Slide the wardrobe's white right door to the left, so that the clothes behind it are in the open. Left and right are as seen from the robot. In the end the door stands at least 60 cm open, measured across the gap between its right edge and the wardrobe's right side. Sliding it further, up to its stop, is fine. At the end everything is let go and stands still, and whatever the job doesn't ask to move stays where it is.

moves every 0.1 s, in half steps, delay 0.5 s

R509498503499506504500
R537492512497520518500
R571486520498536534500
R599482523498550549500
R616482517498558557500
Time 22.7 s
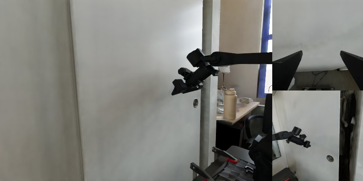C506 R555526425455562564582500558085

R623480507502560562500
R614482497505556559500
R600486491509548552500
R576492488508536541500
R547496490506522525500
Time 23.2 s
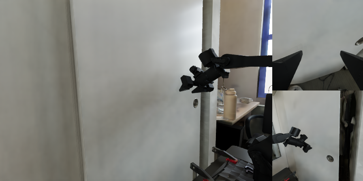C506 R574522430461551577592528529085

R520498496503510511500
hold
hold
hold
hold
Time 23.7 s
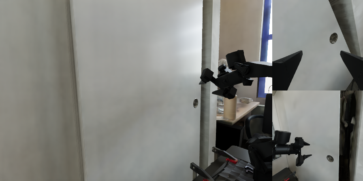C506 R596519428475534591579561499085

R500496506499500504500
R507488525500506513500
R517474551501512525500
R529464577503516537500
R541460596504520547500
R554462609503522553500
